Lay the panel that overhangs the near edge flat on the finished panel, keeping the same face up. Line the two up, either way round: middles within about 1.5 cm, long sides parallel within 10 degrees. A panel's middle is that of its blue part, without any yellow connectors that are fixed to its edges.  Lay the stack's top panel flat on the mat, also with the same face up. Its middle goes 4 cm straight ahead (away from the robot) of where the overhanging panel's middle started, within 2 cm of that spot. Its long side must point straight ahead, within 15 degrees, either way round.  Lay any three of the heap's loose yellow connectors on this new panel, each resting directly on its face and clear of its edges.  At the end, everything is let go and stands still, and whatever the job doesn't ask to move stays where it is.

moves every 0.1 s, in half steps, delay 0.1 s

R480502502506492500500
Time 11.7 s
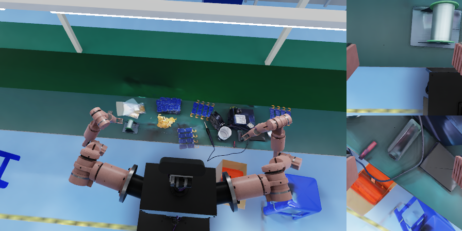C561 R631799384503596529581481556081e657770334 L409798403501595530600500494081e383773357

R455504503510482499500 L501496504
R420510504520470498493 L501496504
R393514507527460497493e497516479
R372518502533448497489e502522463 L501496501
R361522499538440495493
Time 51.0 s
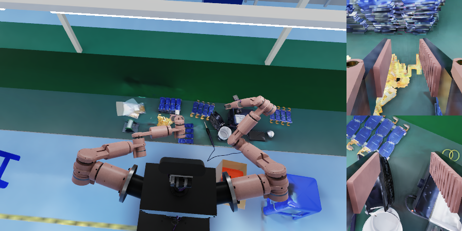C561 R600781428484587547594499534048e593758354 L511829434494582558599513492027e458754358

hold
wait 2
L506500495
L510500491500502497500
L518502484500506497500
L522506480500508497500
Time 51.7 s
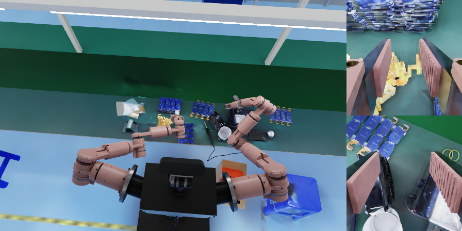C561 R600781428484587547594499534048e593758354 L513829432497582557599511490027e457755357

L527506473499508496500
L530504470499508496500
L531506469499510496500
L531506469499510496500
L531506469499510496500
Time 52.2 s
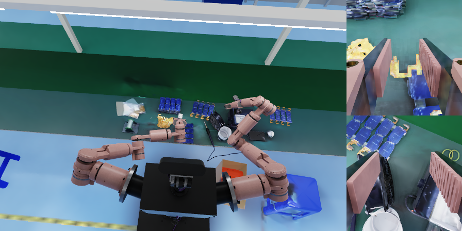C561 R600781428484587547594499534048e593758354 L520831425504582557598507483027e456759355

L531506469499510496500
L527508473499508496500
L524510476499506496500
L514516485
L506518495
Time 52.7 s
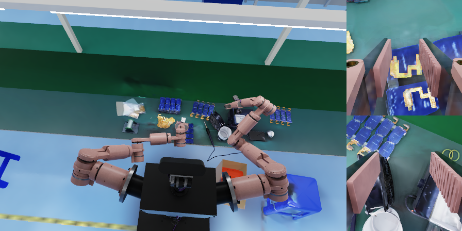C561 R600781428484587547594499534048e593758354 L527832419511582556597504476027e456762353

L501510499500502500514
L500502500500502500514
L500500500500500500510
hold
hold
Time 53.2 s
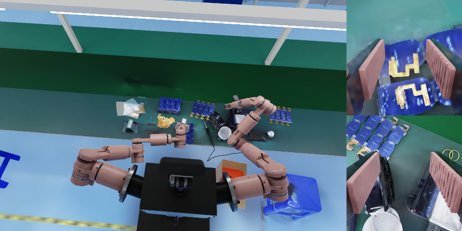C561 R600781428484587547594499534048e593758354 L527834418511582556597504475040e455763353

hold
L494480503
L487462504500498500500
L452456519501490499513
L421458531500486497513
L400468539500484497517
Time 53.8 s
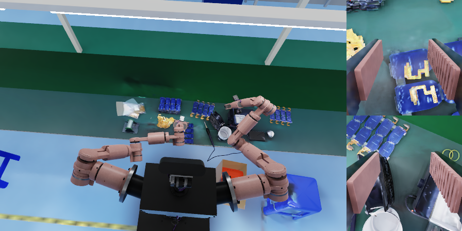C561 R600781428484587547594499534048e593758354 L518825422509582557598503480051e449765355

L390474543500482497510
L386490544499480499508
L384502545499480499500e439532501
L399506537500484497500e448530496
L417510527500486497500
